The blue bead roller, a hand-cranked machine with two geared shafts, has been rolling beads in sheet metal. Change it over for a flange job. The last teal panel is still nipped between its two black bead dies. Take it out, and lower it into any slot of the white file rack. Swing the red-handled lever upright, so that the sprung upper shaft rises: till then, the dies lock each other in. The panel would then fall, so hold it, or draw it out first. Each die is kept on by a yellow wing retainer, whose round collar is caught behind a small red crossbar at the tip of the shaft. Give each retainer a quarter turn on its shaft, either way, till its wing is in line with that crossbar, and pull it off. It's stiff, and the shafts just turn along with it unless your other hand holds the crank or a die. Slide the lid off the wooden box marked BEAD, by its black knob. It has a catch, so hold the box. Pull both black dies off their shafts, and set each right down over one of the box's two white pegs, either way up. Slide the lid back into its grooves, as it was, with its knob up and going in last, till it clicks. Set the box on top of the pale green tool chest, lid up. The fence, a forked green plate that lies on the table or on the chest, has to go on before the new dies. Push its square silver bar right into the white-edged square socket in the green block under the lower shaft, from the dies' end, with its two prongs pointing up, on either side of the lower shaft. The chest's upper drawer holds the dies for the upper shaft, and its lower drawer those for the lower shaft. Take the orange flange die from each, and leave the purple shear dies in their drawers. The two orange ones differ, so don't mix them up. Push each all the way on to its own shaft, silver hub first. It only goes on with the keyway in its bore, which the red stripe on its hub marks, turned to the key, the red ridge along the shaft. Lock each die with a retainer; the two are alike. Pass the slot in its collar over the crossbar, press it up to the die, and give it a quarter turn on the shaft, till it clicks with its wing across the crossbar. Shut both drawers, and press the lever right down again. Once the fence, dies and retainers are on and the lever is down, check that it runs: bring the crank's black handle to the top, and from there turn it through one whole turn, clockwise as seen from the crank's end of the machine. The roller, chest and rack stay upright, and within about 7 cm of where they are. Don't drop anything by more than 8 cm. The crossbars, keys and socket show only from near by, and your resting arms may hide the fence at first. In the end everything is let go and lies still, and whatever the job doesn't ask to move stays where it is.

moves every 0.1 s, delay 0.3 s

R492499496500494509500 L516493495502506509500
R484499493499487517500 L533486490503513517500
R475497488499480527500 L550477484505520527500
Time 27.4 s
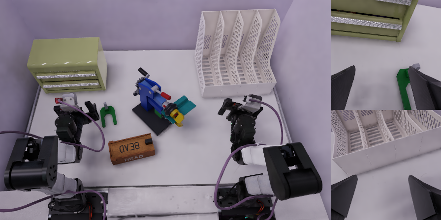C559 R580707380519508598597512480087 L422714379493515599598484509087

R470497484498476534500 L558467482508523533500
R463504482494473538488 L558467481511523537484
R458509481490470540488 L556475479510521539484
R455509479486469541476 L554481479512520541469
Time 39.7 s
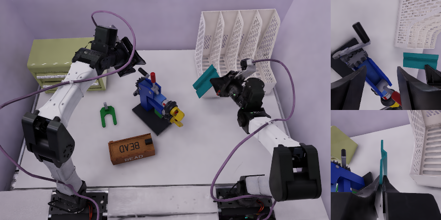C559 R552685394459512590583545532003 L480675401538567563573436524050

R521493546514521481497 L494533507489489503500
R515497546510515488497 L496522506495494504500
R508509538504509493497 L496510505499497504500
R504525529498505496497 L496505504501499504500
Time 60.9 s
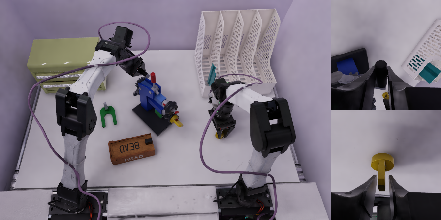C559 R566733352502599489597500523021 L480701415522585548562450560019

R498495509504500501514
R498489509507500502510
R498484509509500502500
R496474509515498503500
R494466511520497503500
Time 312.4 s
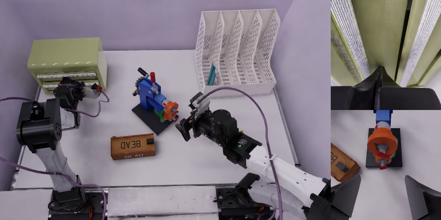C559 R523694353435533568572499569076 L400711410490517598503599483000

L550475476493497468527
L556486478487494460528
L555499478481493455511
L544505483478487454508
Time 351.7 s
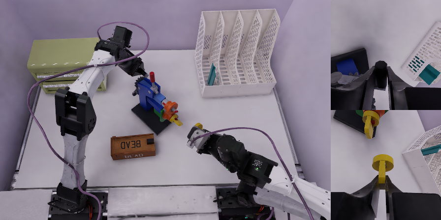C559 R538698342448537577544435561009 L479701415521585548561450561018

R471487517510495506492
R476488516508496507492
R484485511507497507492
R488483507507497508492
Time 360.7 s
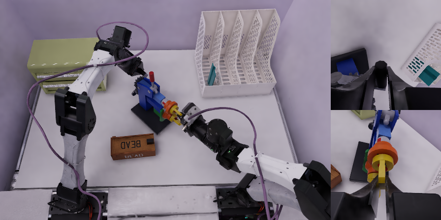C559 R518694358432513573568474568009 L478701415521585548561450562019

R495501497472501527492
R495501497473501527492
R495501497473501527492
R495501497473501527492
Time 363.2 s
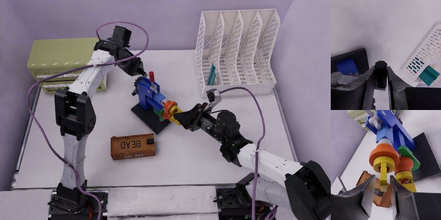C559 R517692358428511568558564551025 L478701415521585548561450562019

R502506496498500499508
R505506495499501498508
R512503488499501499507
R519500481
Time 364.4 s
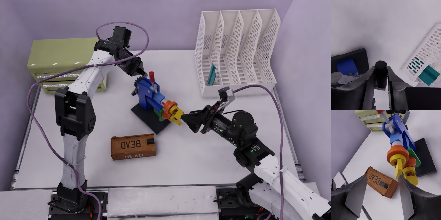C559 R524676351427511567561554558054 L478701415521585548561450562019

R471503534490490451500
R477494536495491455500
R484500532496492462500
R490508528496493466500
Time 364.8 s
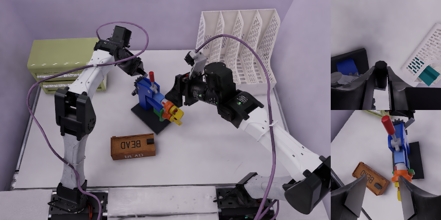C559 R509665364430545556571531564054 L478701415521585548561450562019

R501521513495495473500
R507523502495496480500
R514519491495497486500
R514507490497498491500
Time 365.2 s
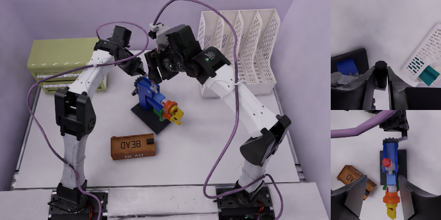C559 R496660379442563552572510569054 L478701415521585548561450562019

R510499493499498495500
R508499495499498496500
R507500495499498496500
R507500495499498496500
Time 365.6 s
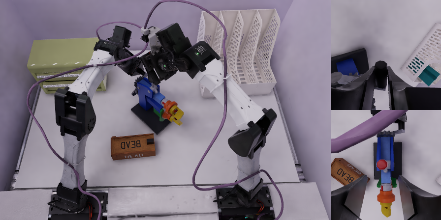C559 R496665380449571548572504569054 L478701415521585548561450562019

R506501496499499497500
R504503497
R503503499
R501502500
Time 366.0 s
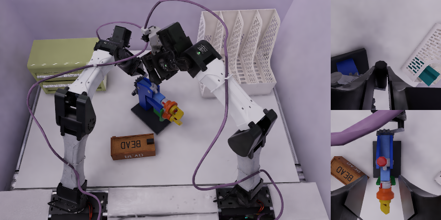C559 R497664379450572548571503570054 L478701415521585548561450562019

hold
hold
hold
R496505504500500500493
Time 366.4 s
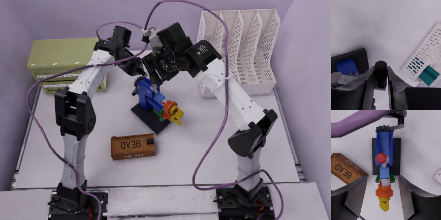C559 R498665378451573547571502571054 L478701415521585548561450562019

R492510508500500499493
R488516512500500499487
R484519515501501499492
R482514515502500500489
R482509514504500501494
R485502510504500502481
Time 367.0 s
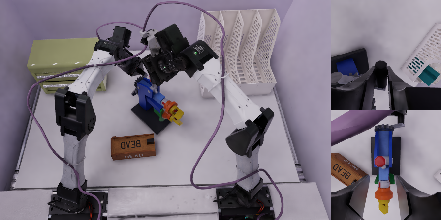C559 R497669380453576545571502570043 L478701415521585548561450562019

R488497509504500503485
R491492506504500504477
R492492506504500504487
R494492506504501503491
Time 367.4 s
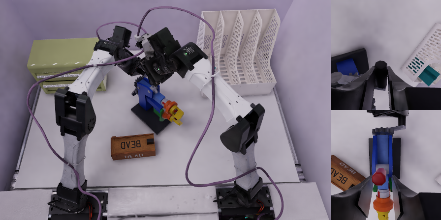C559 R494675382455577545571501570026 L478701415521585548561450562019

R494492507504501503492
R494492507504501503492
R494492507504501503492
R494492507504501504490
R495492506505501504490
R497491503509500508490
R500491501512500511490
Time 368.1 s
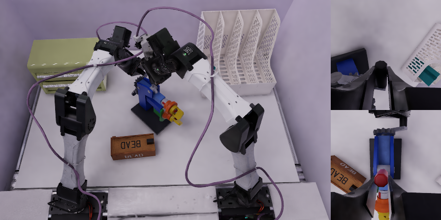C559 R494675382455577545571501571017 L478701415521585548561450562019

R504491497519500518490
R506490495522500521490
R508491493525500525490
R508491492526500525490
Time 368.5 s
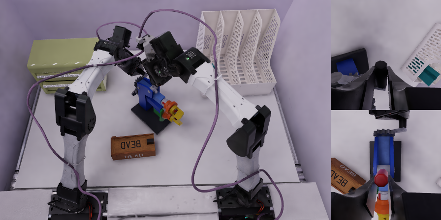C559 R494675381451572549571500570017 L478701415521585548561450562019

R509492491527499526490
R509493491527499526490
R508493492523499522509
R507492494520499519500
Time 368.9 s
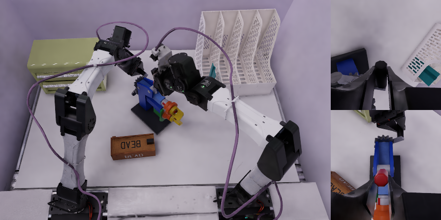C559 R497675378438546563572500570017 L478701415521585548561450562019

R504491497513499512514
R503490497507499506510
R501487500497499497507
R499489501489499489500
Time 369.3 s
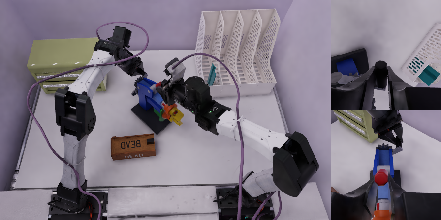C559 R499677376431518570572500570018 L478701415521585548561450562019

R497488503479499479500
R496501503469499470500
R500526499465499466490
R507546491463498464490
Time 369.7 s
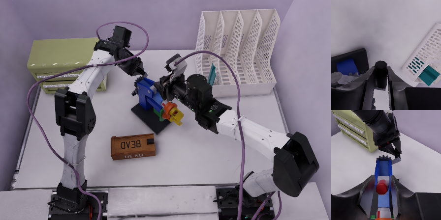C559 R498666378431513571572500569028 L478701415521585548561450562019

R514557482468498469482
R517551477476498477488
R520542475483498484491
R516529478489498490500
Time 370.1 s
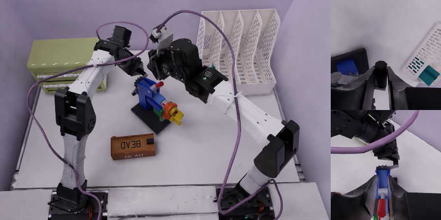C559 R492657385436537568573500569017 L478701415521585548561450562019

R515525479494497495500
R516526478497497498500
R518523477501497501500
R517512478505497505500
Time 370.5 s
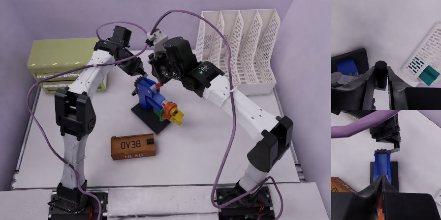C559 R494666383441552562573500569002 L478701415521585548561450562019

R518518477505497505500
R517523479504497504500
R515527481503497504500
R513530483503497504500
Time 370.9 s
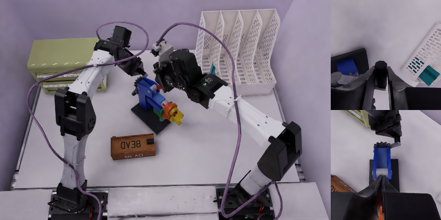C559 R498670379439546565573500569002 L478701415521585548561450562019

R512532484503498504500
R512535485503498503500
R511536486502498503500
R510535487502497503500
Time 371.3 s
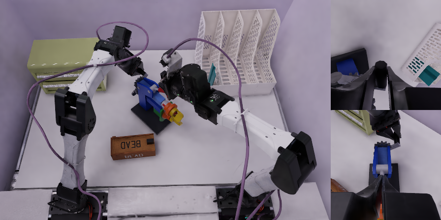C559 R501672376435533569573499569002 L478701415521585548561450562019

R509529488502497503500
R509530488500497501500
R508532488496497497500
R507533488493497494500
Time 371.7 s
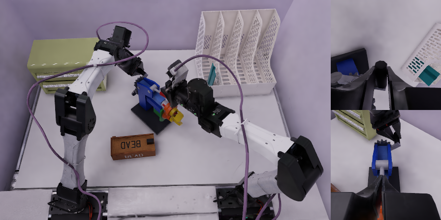C559 R502676374433520571573499569002 L478701415521585548561450562019

R507534489491497492500
R507535489490497492500
R507535489490497492500
R507535489490497492500
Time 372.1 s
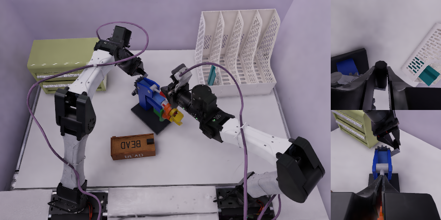C559 R502676374432511572573499569002 L478701415521585548561450562019

R507535489490497491500
R506535490490498491500
R506535492490499491500
R506534493490499491500
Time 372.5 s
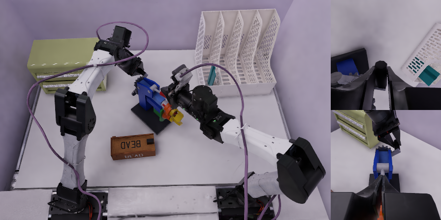C559 R503675373431510572572499569002 L478701415521585548561450562019

R505534494490499491500
R505534494490499491500
R505535494490500491500
R504527496491500492514
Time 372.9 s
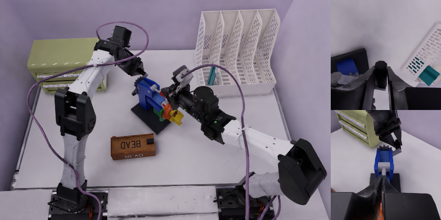C559 R503675373430510571571499570002 L478701415521585548561450562019

R503519497493500494514
R502510498495500496522 L498498499500499501490
R503500502497503497513 L497496498500499502490
R508492499499503498509 L492492494499498505490
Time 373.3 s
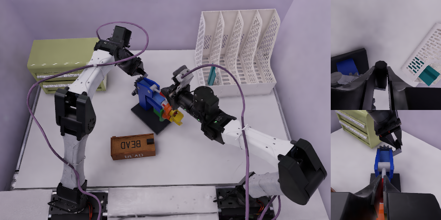C559 R502675372429510570570500571009 L478701415521585548561450562019

R511478495502503501500 L487488490499498507490
R519466486504503503500 L482485485498497510490
R527456478505503504500 L478484481497497512490
R530456473505503504500 L474485478496497513490
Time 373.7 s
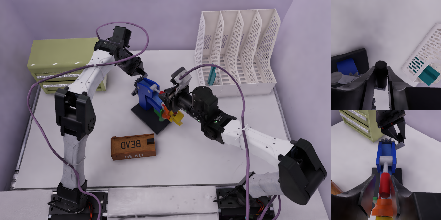C559 R503679371429516569570500572026 L478701415520585548561450562019

R530463474503503503500 L472486475496497514490
R523478483501503501500 L475490478496497512490
R516489490 L478493482497497511490
R509496498 L483496487497498508490
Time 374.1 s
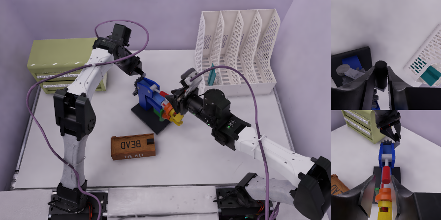C559 R510669364429512569570499572026 L476698413516587547562454563019

R506496501 L486498490498499507490
R504491503502502501500 L488498491498499506490
R504488503503502502500 L488499491498499506490
R504486503503502503500 L488498491498499506490
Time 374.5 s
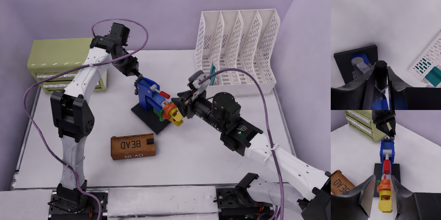C559 R514668359429513569570499572026 L473696410511588546564458565019

R503486503503502503500 L488498491498499506490
R503485503503502503500 L488498491498499506490
R502486502503502503500 L488499491498499506490
R501487502503502503500 L488498491498499506490
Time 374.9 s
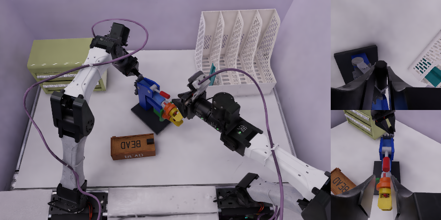C559 R514669360430515569570499571026 L473696410511588546564458565018

R500488502503501502500 L488498491498499506490
R499489502502501502500 L488498491498499506490
R499490501 L488499491498499506490
R499493501 L488498491498499506490
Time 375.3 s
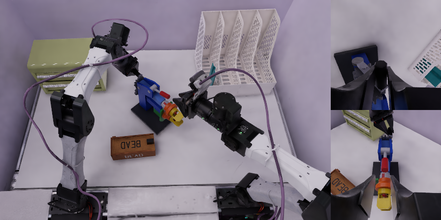C559 R515668360430514570571499570026 L473696410511588546564458565018

R499498500 L488499491498499506490
L488499491498499506490
L488499491498499506490
L488498491498499506490
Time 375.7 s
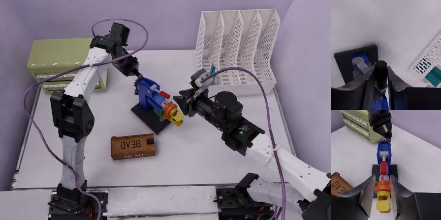C559 R515665360431512571572499570026 L473696410511588546564458565018

L488499491498499506490
L483500487498498508506
L478500482497498511500
L473503477496497514500
L470507475495497515500
L470513475495497516500
L470518476494497517500
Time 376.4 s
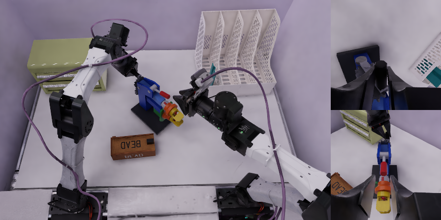C559 R515665360431511571572499570026 L472696408509589546564460565019

L473523478493498517500
L476526482492499516500
L482527487491502514500
L487525491492504512500
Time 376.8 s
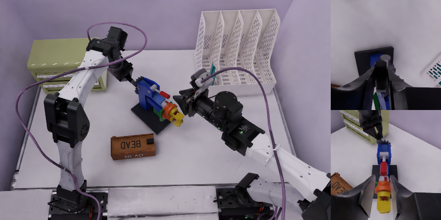C559 R515665360431511571572499570026 L465698402498591542567470568018

L490526494490508511500
L491528495488512510500
L494527498488515508500
L497521500489517505500
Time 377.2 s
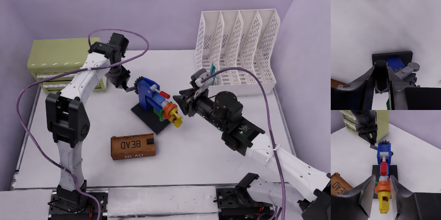C559 R515665360431511571572499570026 L460704397487593534569484570018

L499517502490517502500
L500515502491518501506
L501516504491516498500
L502517505491515496500
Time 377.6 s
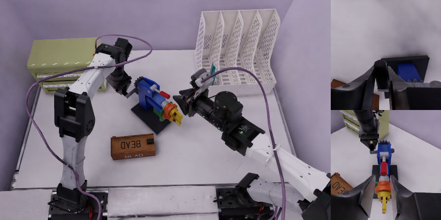C559 R515665360431511571572499570026 L459713396484596523575497566020

L503516506492513494506
L504516507493511493500
L505514507494508492500
L506513508495505491506
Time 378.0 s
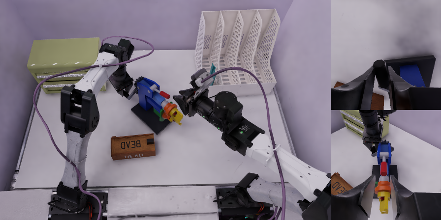C559 R515665360431511571572499570026 L461718397486598517580501560021

L507512509496503491500
L508511510496501491500
L509510511497498491500
L510509512498496490500
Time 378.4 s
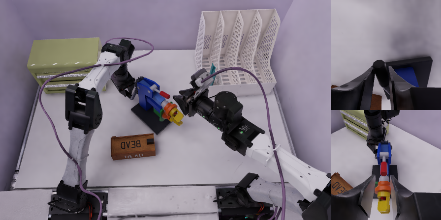C559 R515665360431511571572499570026 L464723400493599514582498558022

L510506512500493490500
L511505513501491489500
L514504516504490489500
L516502519506489489500
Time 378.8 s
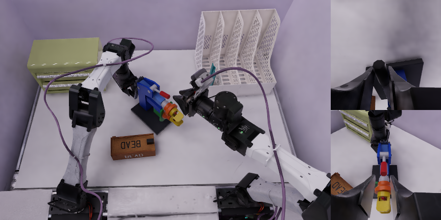C559 R515665360431511571572499570026 L467725403500599512581493559022

L517500521508490489500
L515497520509491490500
L513493521510492491506
L511487524512494492500
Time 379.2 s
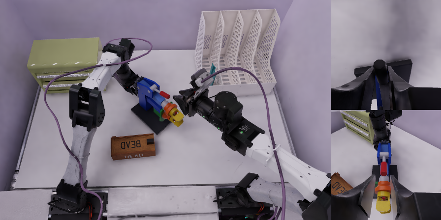C559 R515665360431511571572499570026 L471726406508599514575485564020

L510480528514495493500
L510476529515496493500
L510471529516497493500
L511466529517497493500
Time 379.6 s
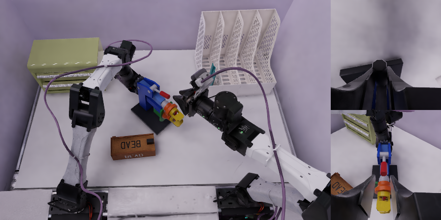C559 R515665360431511571572499570026 L476728407515597516570478568018

L510460528517497493500
L508455527518496493500
L506455525517496493500
L504455523516497494500
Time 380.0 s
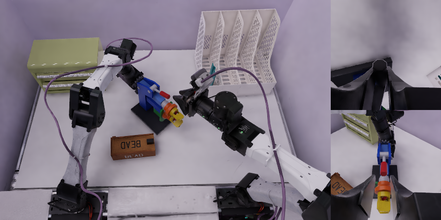C559 R515665360431511571572499570026 L479726410520596522568471567018

L500460519514497495500
L497466515512497497500
L495469514511497498500
L494471513510497499500
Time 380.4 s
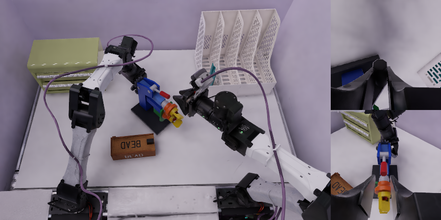C559 R515665360431511571572499570026 L482722413524593528565463566018

L493472512509497499500
L493473512509497499500
L493475511508497500500
L491481509506497501500
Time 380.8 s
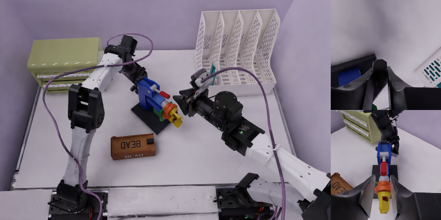C559 R515665360431511571572499570026 L483720414526592530565460565018

L489493506503498503500
L490505504500498503500
L493510504499499503500
L493510504499499503500
